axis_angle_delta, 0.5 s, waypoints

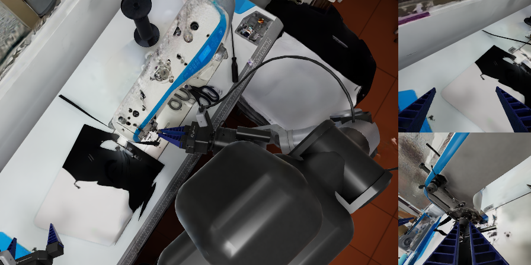R 325 -24 123, 81 58 0, 43 -59 -68, 18. L 339 414 202, 74 -33 -58, -37 -93 5, 103. Camera 137 -3 1114, 11 -10 -99, -68 -74 0

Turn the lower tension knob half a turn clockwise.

right position: 0.0 0.0 0.0; rotation: 0.81 0.58 0.01 44.3; gripper: 0.4
